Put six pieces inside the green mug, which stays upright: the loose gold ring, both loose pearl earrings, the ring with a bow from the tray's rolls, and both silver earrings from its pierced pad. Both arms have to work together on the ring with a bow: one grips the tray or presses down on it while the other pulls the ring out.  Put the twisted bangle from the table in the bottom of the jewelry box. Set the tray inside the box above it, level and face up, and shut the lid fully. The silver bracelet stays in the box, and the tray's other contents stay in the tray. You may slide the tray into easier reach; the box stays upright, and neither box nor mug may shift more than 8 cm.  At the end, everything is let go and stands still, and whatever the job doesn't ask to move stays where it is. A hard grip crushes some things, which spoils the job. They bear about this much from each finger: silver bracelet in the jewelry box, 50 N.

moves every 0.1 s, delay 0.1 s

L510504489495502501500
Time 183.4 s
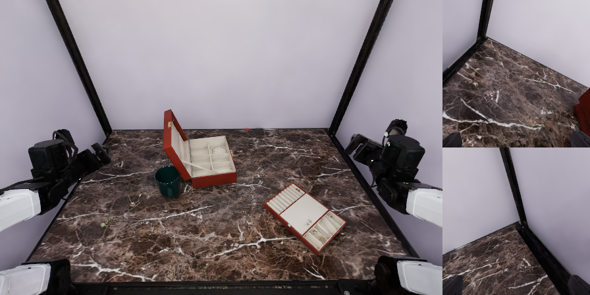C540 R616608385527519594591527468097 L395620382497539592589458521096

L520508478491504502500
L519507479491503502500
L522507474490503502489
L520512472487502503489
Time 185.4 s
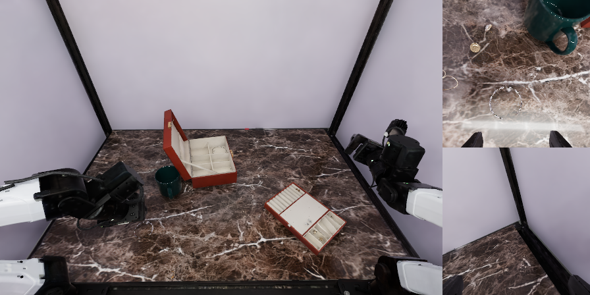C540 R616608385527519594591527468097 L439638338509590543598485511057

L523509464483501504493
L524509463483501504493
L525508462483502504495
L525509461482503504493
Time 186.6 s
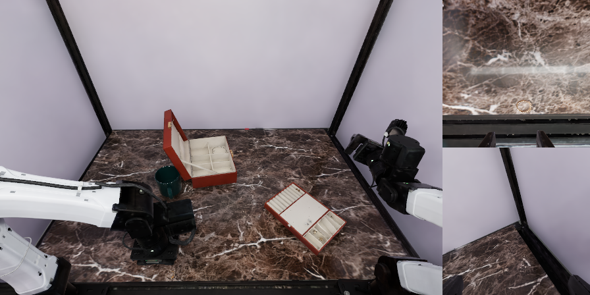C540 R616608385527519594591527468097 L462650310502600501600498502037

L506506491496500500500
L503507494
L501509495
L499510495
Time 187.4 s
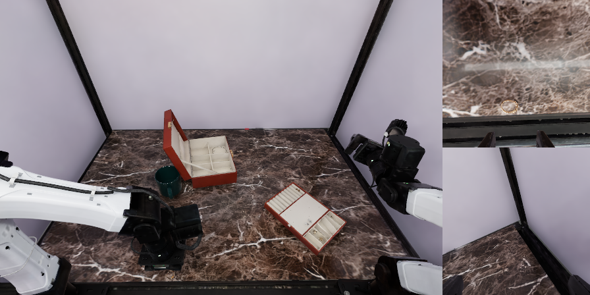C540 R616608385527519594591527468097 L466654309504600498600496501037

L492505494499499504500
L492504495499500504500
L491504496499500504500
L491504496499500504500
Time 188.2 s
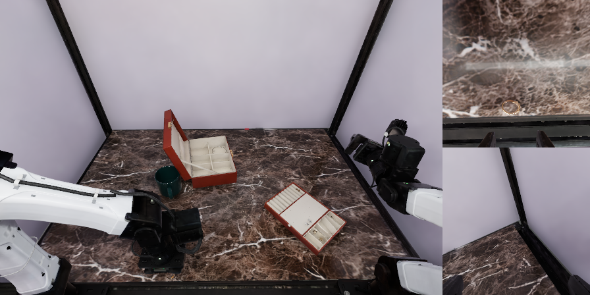C540 R616608385527519594591527468097 L466655307503600498600497501037

L498500499
hold
hold
hold
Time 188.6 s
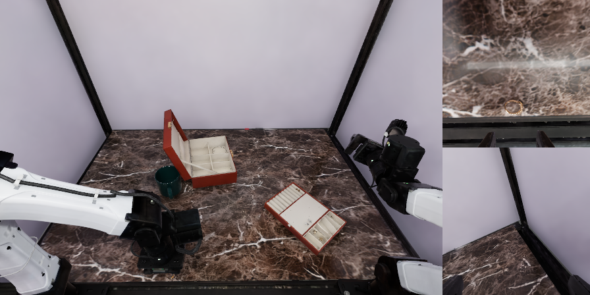C540 R616608385527519594591527468097 L465655307502600497600498502037

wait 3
L500503501
L500507501
L500511501
L502513501
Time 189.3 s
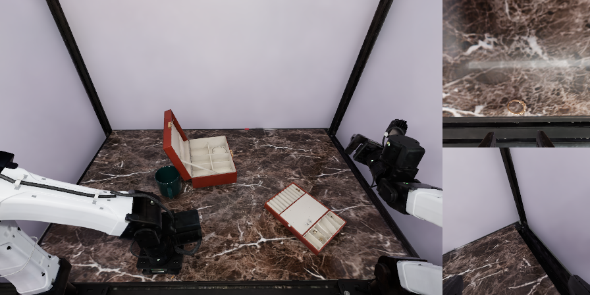C540 R616608385527519594591527468097 L464656307501600497600499501037

L504514502
L506513503
L507509503
L507508503
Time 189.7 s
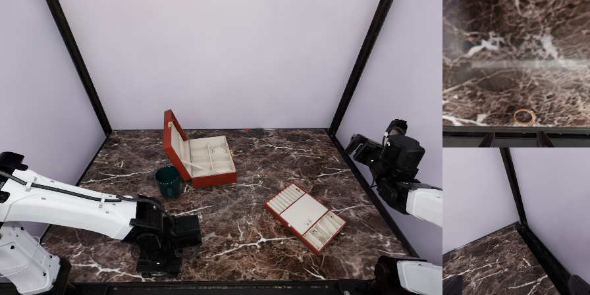C540 R616608385527519594591527468097 L462660307498600496600502501037

L507508503
L506508503
L505510503
L505510503501500498500
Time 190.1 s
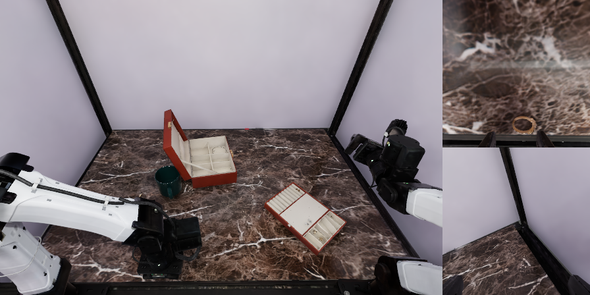C540 R616608385527519594591527468097 L463662307499600496600501501037

L505509503
L505506503
L505503504
L505501504
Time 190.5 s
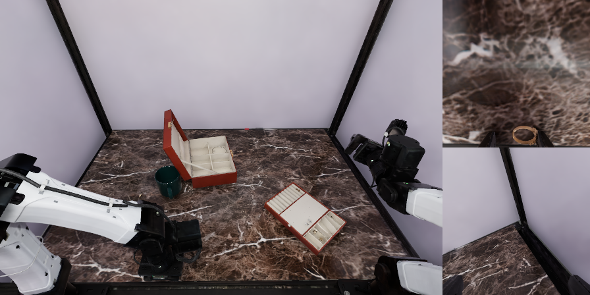C540 R616608385527519594591527468097 L463665307499600496600501502037

L505501503
L505501503501500498495
L504501503501500498495
L504501503500500499492
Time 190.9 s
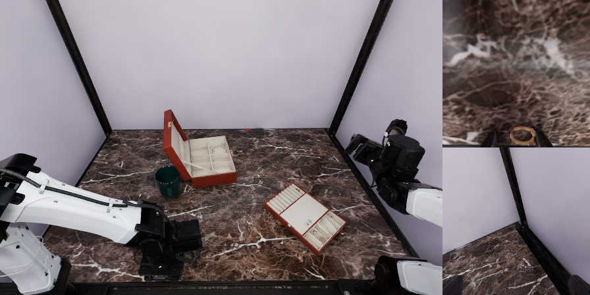C540 R616608385527519594591527468097 L463665307499600496600501502034

L502501503500500499492
L501500502500500500492
L500500502500500500492
L499500501500500501492
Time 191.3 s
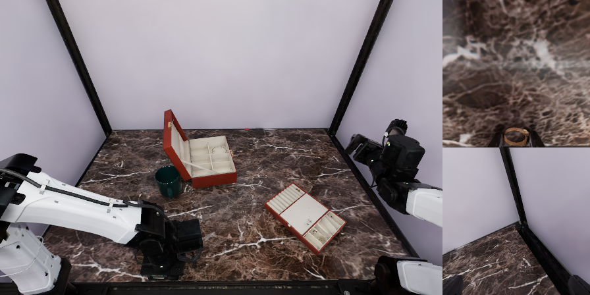C540 R616608385527519594591527468097 L464665307501600497600499502024

L499500501500500501492
L499500501500500501492
L500500501500500501495
L500500501500500500495
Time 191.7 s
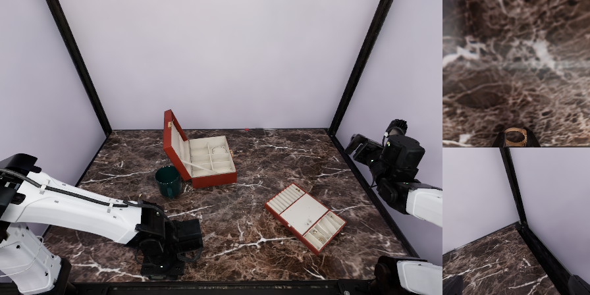C540 R616608385527519594591527468097 L464665307501600497600499502019

L500500501500500500506
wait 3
L500489502
L500479502
L497462511500499497500
L496446519499499492500
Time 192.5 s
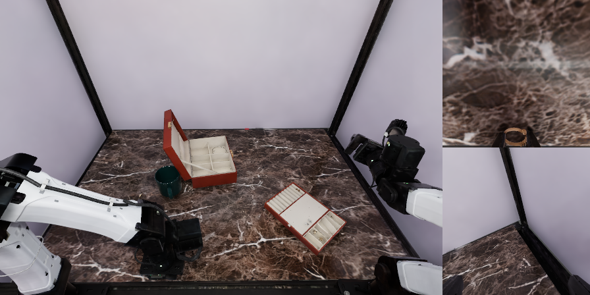C540 R616608385527519594591527468097 L463664307500600496600500502019

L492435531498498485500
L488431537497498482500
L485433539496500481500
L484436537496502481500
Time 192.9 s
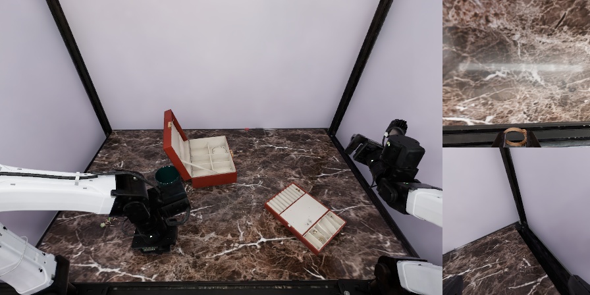C540 R616608385527519594591527468097 L461648319512599497599488510019

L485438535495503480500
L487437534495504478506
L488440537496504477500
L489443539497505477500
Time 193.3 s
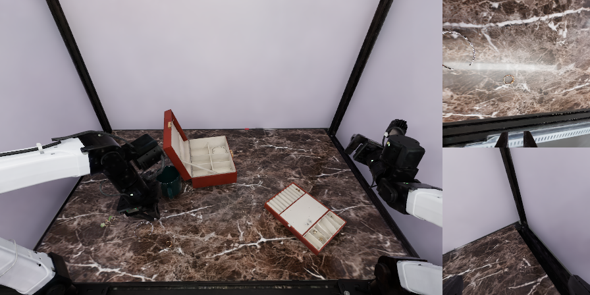C540 R616608385527519594591527468097 L454632334529596495595472517014

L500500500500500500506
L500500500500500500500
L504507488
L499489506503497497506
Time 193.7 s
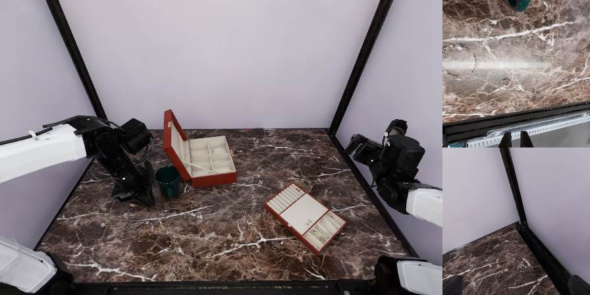C540 R616608385527519594591527468097 L452629338533594492593468517010

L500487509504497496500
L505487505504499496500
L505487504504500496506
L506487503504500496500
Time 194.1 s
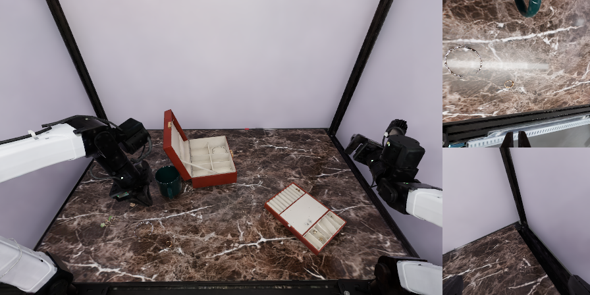C540 R616608385527519594591527468097 L450629340533594492593469520006

L505488503504500496500
L504491502503500497506
L503493501502500498500
L503496501
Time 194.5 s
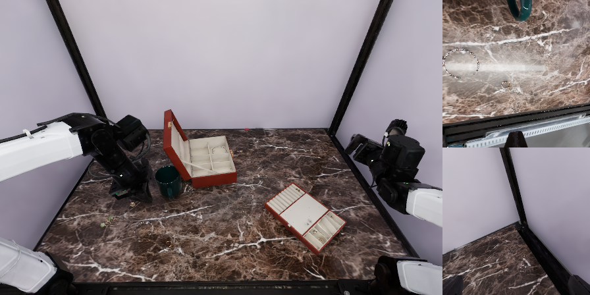C540 R616608385527519594591527468097 L451626341535593495592466519001

L502499500500500499506
hold
L501501499
L504510496499495503514
L507518493498489506514
